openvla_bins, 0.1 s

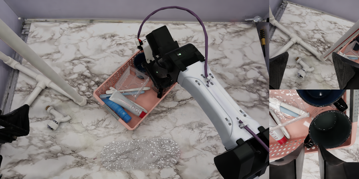R 85 -33 682, -19 4 98, 82 -54 18, 26. L -333 56 493, -4 -86 52, 96 -17 -22, 86. Camera 756, 0 -34 -94

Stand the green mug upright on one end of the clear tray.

128 128 128 128 128 128 75 128 128 128 128 128 128 255
